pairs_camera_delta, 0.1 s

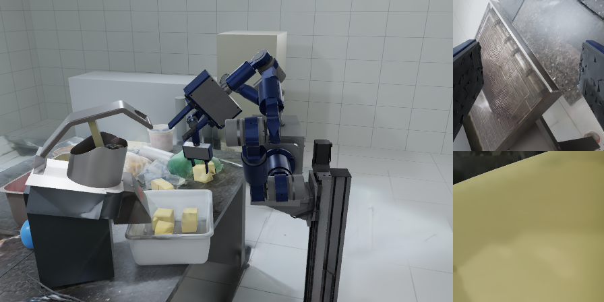R -144 106 2240, 9 81 58, 95 10 -28, 67. L -134 -59 1136, -75 64 15, 60 56 57, 52. Base. Head -24 42. Camera 985, 0 -94 -34

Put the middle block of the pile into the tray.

R: position x=+0 y=-42 z=-13 rotation rx=+0.0 ry=-1.0 rz=-0.5 grip=-4 | L: position x=+0 y=+0 z=+0 rotation rx=+0.0 ry=+0.0 rz=+0.1 grip=+1 | head pan=+0.1 tilt=+0.0
